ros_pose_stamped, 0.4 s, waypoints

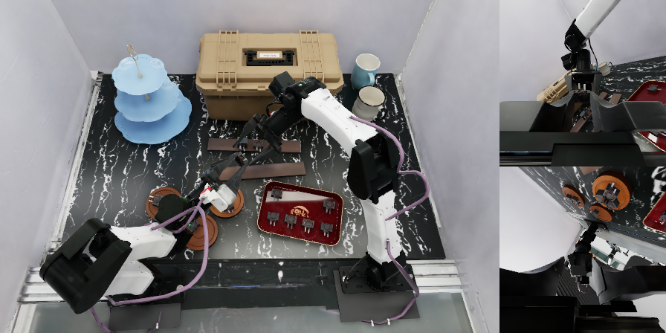R 304 34 193, -30 75 -58, -59 -63 -51, 59. L 251 53 234, 54 -77 34, -57 -63 -53, 31. Camera -164 50 946, 49 -3 -87, -5 -100 0
right_pose: {position: {x: 0.3040, y: 0.0335, z: 0.1928}, orientation: {x: -0.860, y: 0.227, z: 0.274, w: 0.366}}
right_gripper: {position: 0.0591}
left_pose: {position: {x: 0.2509, y: 0.0529, z: 0.2343}, orientation: {x: 0.410, y: -0.405, z: 0.803, w: 0.151}}
left_gripper: {position: 0.0310}

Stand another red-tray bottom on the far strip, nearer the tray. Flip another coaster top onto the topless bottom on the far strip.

right_pose: {position: {x: 0.2824, y: 0.0408, z: 0.2125}, orientation: {x: -0.850, y: 0.206, z: 0.299, w: 0.381}}
right_gripper: {position: 0.0588}
left_pose: {position: {x: 0.2507, y: 0.0528, z: 0.2342}, orientation: {x: 0.410, y: -0.405, z: 0.803, w: 0.152}}
left_gripper: {position: 0.0203}
